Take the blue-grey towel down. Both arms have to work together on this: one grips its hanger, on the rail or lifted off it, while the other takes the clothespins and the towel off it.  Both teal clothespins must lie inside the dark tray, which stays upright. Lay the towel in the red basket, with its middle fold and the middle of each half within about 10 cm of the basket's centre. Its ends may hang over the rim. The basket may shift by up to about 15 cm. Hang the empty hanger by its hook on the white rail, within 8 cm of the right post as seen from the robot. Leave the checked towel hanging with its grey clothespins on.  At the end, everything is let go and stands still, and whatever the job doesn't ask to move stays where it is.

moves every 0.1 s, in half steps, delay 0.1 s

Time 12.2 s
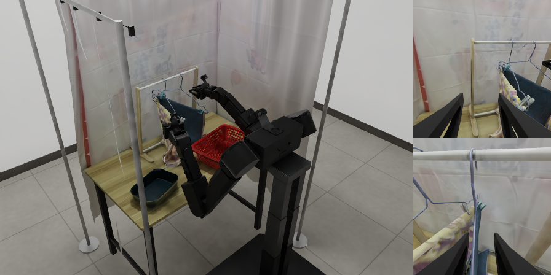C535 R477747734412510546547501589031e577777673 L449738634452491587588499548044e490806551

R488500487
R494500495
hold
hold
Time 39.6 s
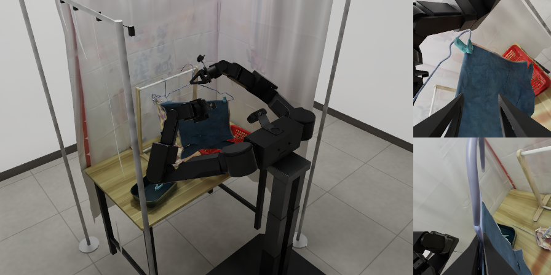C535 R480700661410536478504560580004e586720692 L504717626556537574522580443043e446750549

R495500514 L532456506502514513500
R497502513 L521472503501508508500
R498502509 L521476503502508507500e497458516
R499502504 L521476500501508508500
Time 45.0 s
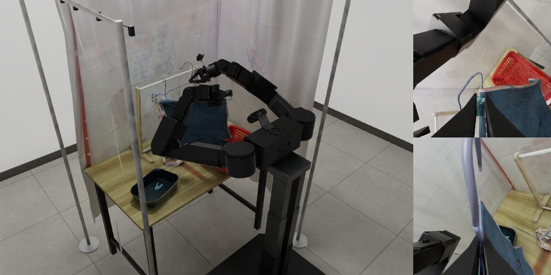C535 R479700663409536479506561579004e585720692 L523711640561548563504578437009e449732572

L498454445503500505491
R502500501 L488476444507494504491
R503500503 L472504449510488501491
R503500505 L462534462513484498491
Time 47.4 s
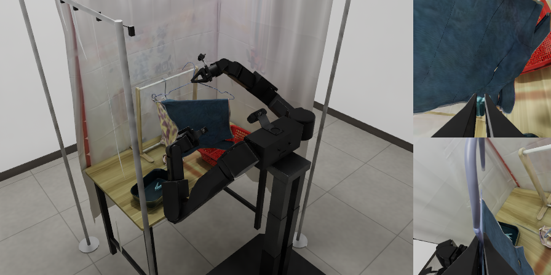C535 R481700663410535473502564577004e587723692 L484751622521531593550578463009e465786524

R506502521496502502497 L455538485488484495491
R506504521496500502497 L449550482484480494491
R507504525 L449550482484478491491
R509506529493504499497 L449548482485480493491
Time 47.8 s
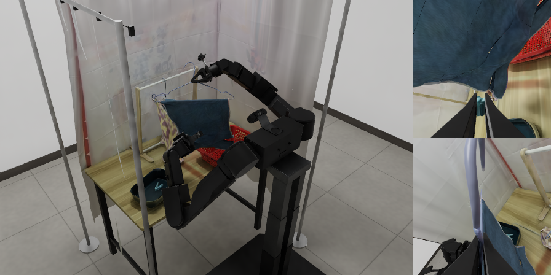C535 R481699663410534472500564577004e587723692 L476759620512537592558572463009e468787518

R508504528493502499497 L450550481485480493491e507492461
R509504526494502500497 L449548479484480491491e505490464
R508506528494502500497 L450552478482482493491
R509506526494502500497 L453548483487482491491
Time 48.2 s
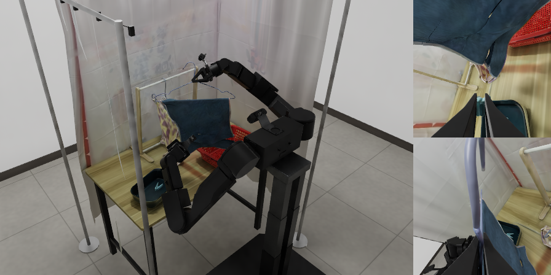C535 R482699664411534470499565576004e588724693 L466769617502547588567565464009e470787512

R509506526493502499497 L451550484484480491491
R510504525493502499497 L449550482484480491491
R509504526494504500497 L451548484485480493491
R509504526494502500497e506522502 L452554482484480491491
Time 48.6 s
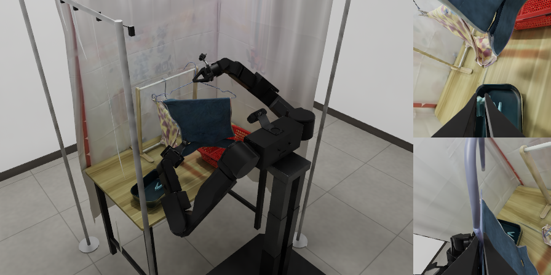C535 R483700665411534469499566575004e589725693 L457779614493555583575557468009e472788509

R509506526494502500497e504524501 L452554482484480491491
R505504525493502502497 L452550482484482491491
R504504520 L453550481484482491491
R506504521 L452554482484480491491
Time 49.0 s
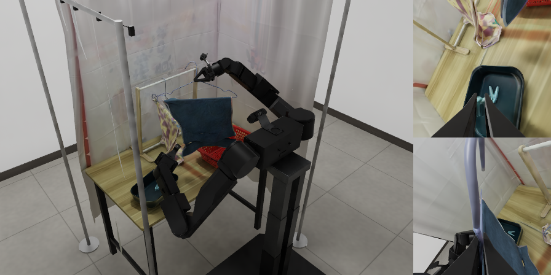C535 R484700667411533467498567574004e589727693 L447789610486564575583550473009e473788508

R506506521494502500497 L455554482484482491491
R507506522493502499497 L462562486487486491491
R507506525493502499497 L467566490488486492491
R509504526 L475562492489488491491
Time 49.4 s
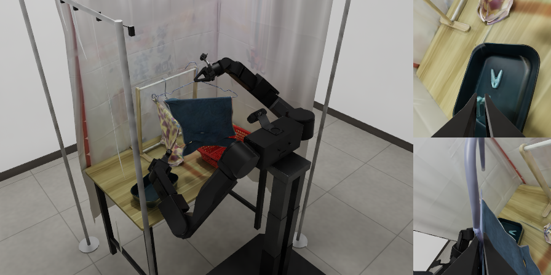C535 R485700667412532466497568573004e590728693 L437799606479572566587544480009e473788508

R509504526 L492562501494494492491
R509506523494502500497 L497556503497496495491
R507506522e503518500 L502552501
R506506524 L505538504
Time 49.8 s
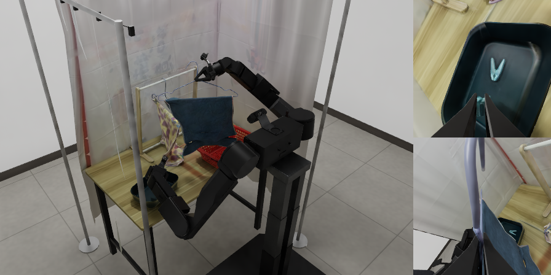C535 R486700668412532464496569572004e590729693 L433810605478576562590541483009e475790508

R503504521 L505530504
R502504515 L506526505
R501504514 L510524506
R501504514 L510520506
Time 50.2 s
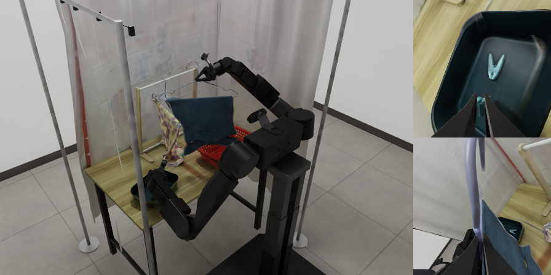C535 R486700669412532464496569572004e591730693 L433816605478576561590540483009e476791508

R502504513 L508518507
R502502510497500500497 L508518507
R502500507 L509520508
R502502507 L509516508
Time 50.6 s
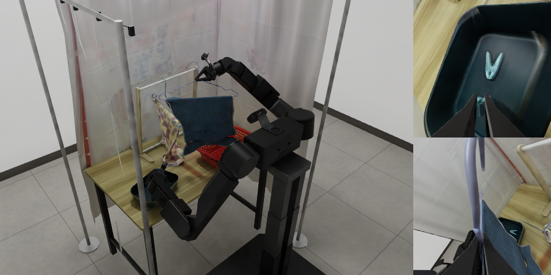C535 R486700670412531464496571571004e591731693 L433819605478576561590540483009e477792508

R503502503 L509508508
L508504507
L508502507
L508502507
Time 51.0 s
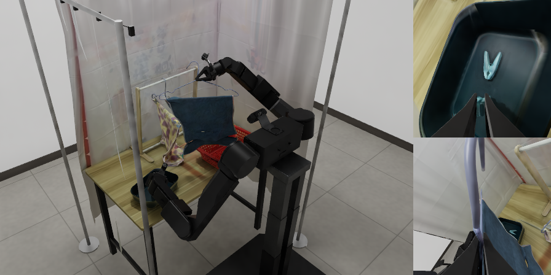C535 R486701671412531465497571571004e591731693 L433820605478576561590540483009e477792508

L508502507
L506500505
L505500504
hold
hold
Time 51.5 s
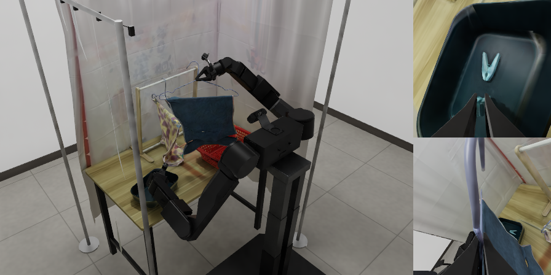C535 R486701671412531465496571571004e591731693 L434821605479576561590539482009e477793509

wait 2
L500498500500500500535
L500498500500500500535
L500498500500500500528
L499498502500500500508
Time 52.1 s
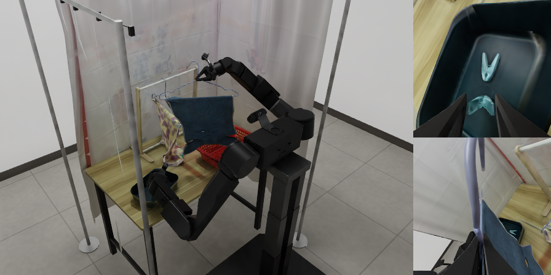C535 R486701671412531465496571571004e591731693 L434821605479576561590539482038e477793509

hold
hold
hold
R502500501 L500468500
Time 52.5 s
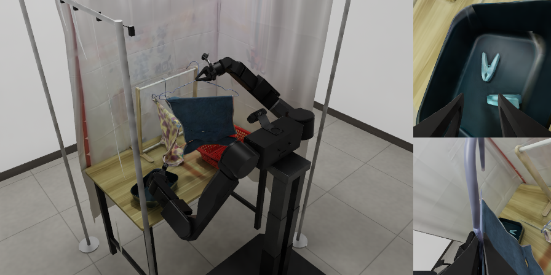C535 R486701671412531465496571571004e591731693 L434821605479576561590539482042e477793509

R505500504498498499497 L500438497
R503500503 L491440498
R502500507 L486426501505502510493
R502500510497500500497 L492414503508504509493
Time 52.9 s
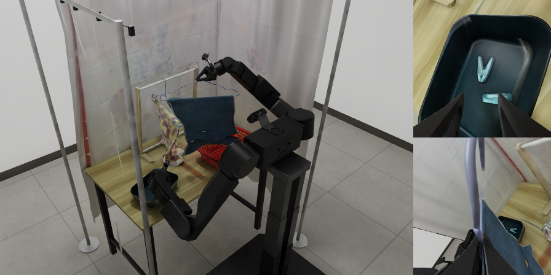C535 R487701671413531463496571570004e592731693 L437816605482577561592536481041e477792508

R504500511 L496400507511506512500
R502502513 L492424503508504509500
R501502511497500500497 L499432510511506512500
R504502511496498499497e496514499 L512426516514512512500
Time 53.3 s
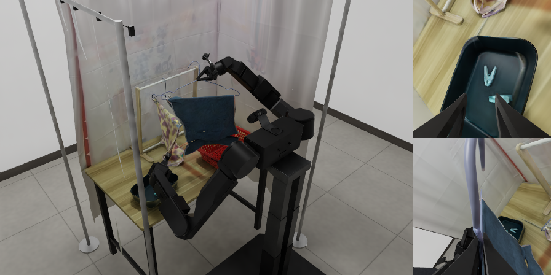C535 R488701672413530462495571570004e592732693 L439804606483574565590539479035e474789508

R504504514e496516499 L523412520518516513500
R498500511 L505432512514508512500
R496500507497500500497 L509436511514510512500
R499500510496498502497 L520432517516514512500
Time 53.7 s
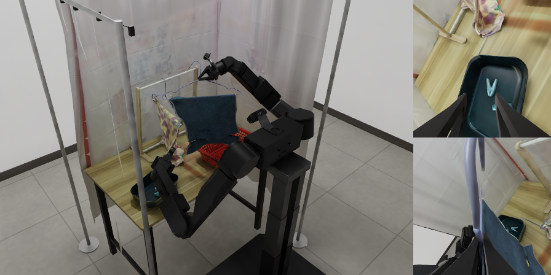C535 R490701673413530461494573569004e593734693 L444794609486568572586544475035e473788508

R499502510 L526418522522516514500
R501504508494498498497 L524414521522516514500
R503502508 L528418522521518513500
R502500513496498502497 L530418523521518516500
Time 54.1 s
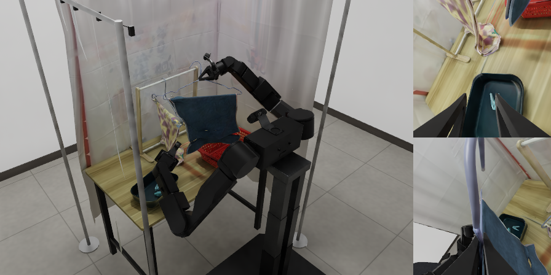C535 R490701674414529458493574567004e593735693 L451783613492558581580552471035e472788509

R502502515 L530418523522516514500
R504504517494500498497 L533420523521518513500
R505504515 L534420525522518511500
R505500515494500500497e494514498 L534420525522518511500
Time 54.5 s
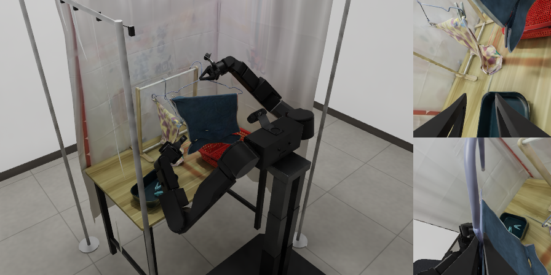C535 R491701675415528456491575565004e594736693 L458770618499547588573561468035e469787513

R504500514e493518496 L537424524522518511500
R499502513496500502497 L534424525521518513500
R496502507497498500497 L539426526518518513500e473480537
R498502506496498499497 L540426527516518512500
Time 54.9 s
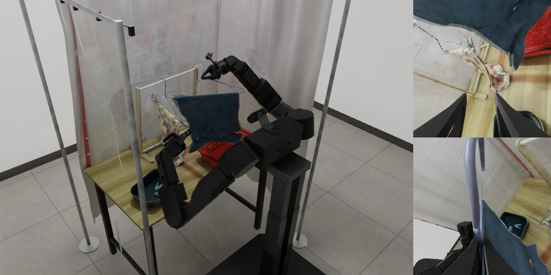C535 R494701677415527455490576564004e594738693 L465757622508536593565569468035e466785519

R498502509 L541426525514520512500
R498502506 L525446517511512509500
R496502505497498500497 L524448521508512509500
R497502503 L533444526505516510500
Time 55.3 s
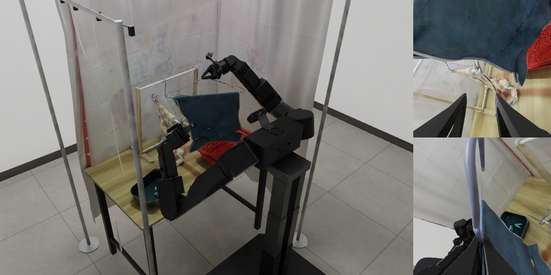C535 R494702678415527454490577563004e595738693 L472747626517530594558574466035e461781526

R498502506496498499497 L538426533505518512500
R497500503 L517446523503510508500
R496500505 L517456526498510509500
R497500503 L523450531494514510500
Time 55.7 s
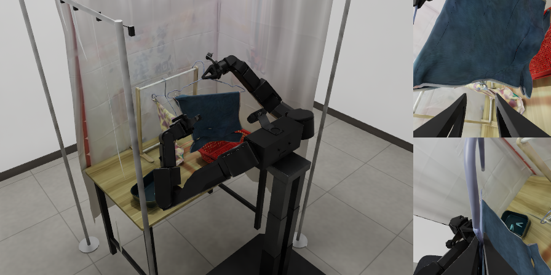C535 R494702679416526452489578562004e595739693 L479737631526530592549578461035e455772534

R499500504497498500497 L530428539495516514500
R499500504 L516446527498508509500
R496502507 L518458529492508509500
R498502506 L524454534485512511500
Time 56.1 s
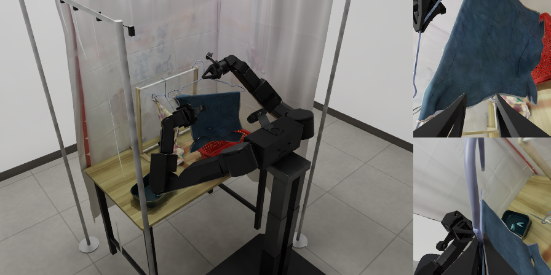C535 R495701679417526451488578562004e594739693 L485728636532535588540579453035e449759544

R496502505 L528432543487514515500
R496502505 L512444529494508510500
R498502506 L510462528489506509500
L515464529486508509500
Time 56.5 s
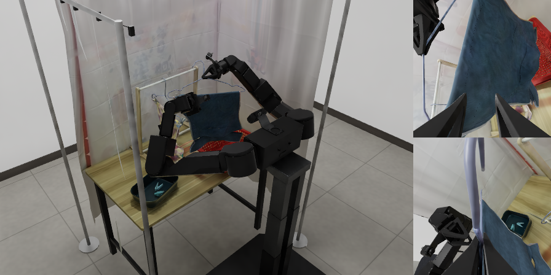C535 R495702679416526451488578561004e594739693 L490720641537545581530577443035e445743553

L519448536489510512500
L516448527495508509500
L501474520495500506500
L502480513495502503500
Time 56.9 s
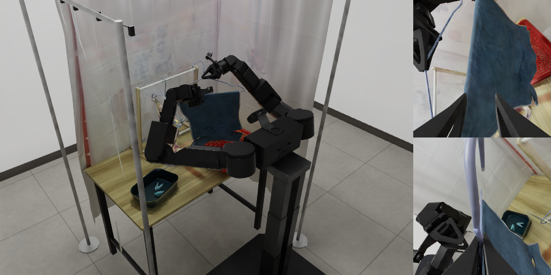C535 R494702679416526451488578561004e594739693 L494714646539554575522573436035e445731560

L505476512496504505500
L505470515498502506500
L506474511
L502478510497502503500
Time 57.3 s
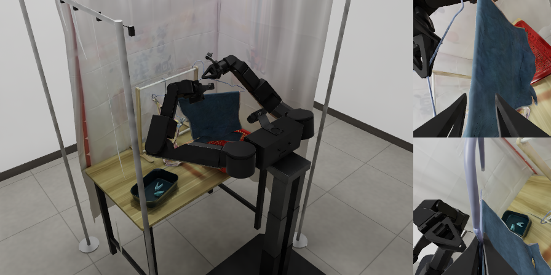C535 R494702680416526451488578561004e594739693 L496711649540557572519571433035e446725563

L503480508
R500500500497500500497 L501476511499500504500
L503478508499502504500
L500482506
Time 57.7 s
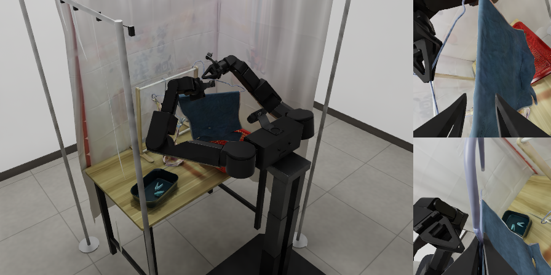C535 R495702679417525451488579561004e594739693 L497709650541559569516570430035e447722565

L499486502
L496492499
L497490500
L497490500
L496490499
L497492500
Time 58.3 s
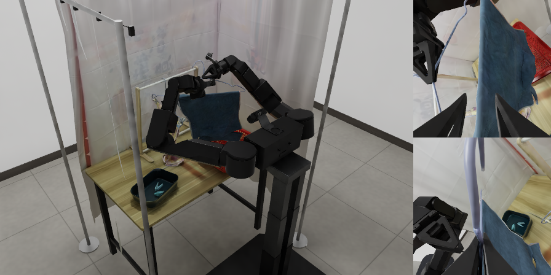C535 R495702680417525451488579560004e594739693 L497708651541560569516570430035e447720566

L497494500
L497496500
hold
hold
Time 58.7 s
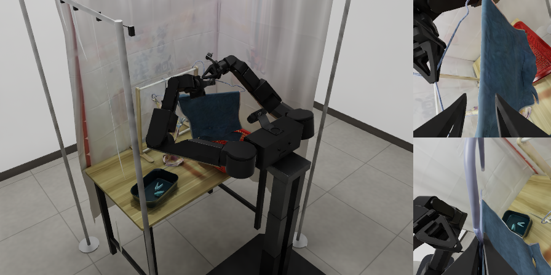C535 R495702680417525451488579560004e594739693 L497707651541560569516570430035e447719566

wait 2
L505512512
L510522525
L518532534499502502500
L522538535
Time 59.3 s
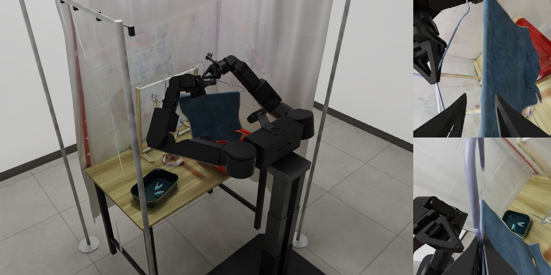C535 R495702679417525451488579560004e594739693 L498708653539560570514571431035e448719568

L511532523
L510528519
L506524521500502497500
L511530523
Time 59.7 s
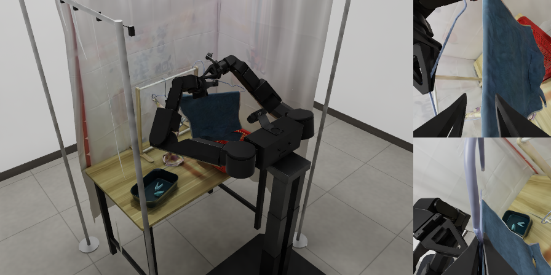C535 R495702680417525451488579560004e594739693 L500712657538561570513571431035e449722573

L510526516
L505520512
L504518511
L508522515e505510510
